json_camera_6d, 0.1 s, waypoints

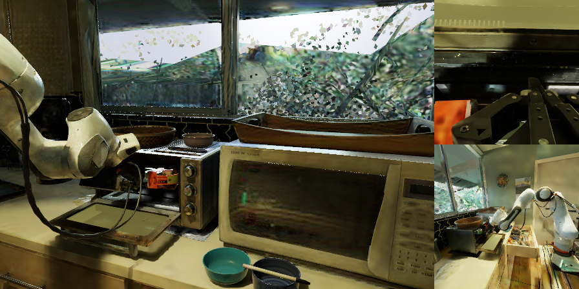R -270 150 985, 22 66 72, -94 -7 35, 0. Camera 447, 0 -98 -17
{"arm": {"position": [-0.270, 0.150, 0.985], "rotation": [-0.279, 0.745, -0.606, -0.936, -0.069, 0.346], "gripper": 0.000}}

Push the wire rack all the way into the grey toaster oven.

{"arm": {"position": [-0.263, 0.144, 1.001], "rotation": [-0.297, 0.728, -0.617, -0.929, -0.071, 0.364], "gripper": 0.000}}
